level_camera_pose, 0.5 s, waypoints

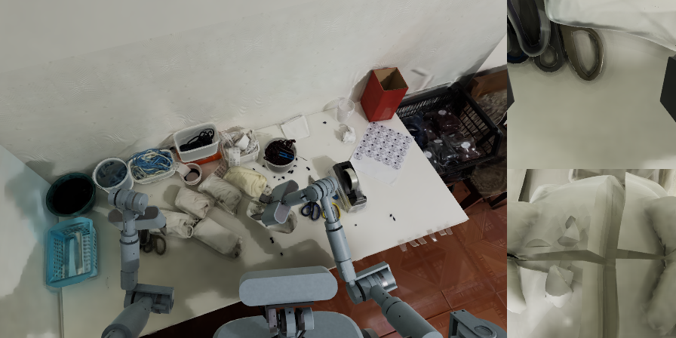R 4 1134 456, -52 84 17, 40 5 92, 65. L -380 1121 367, 3 100 0, 100 -3 7, 88. Camera 1254, -1 88 48, 100 2 0
R501784364448584517540505592065 L405780342503600500600497507088

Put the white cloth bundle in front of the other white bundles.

R498775345448584516539507592025 L405781341503600500600497507087
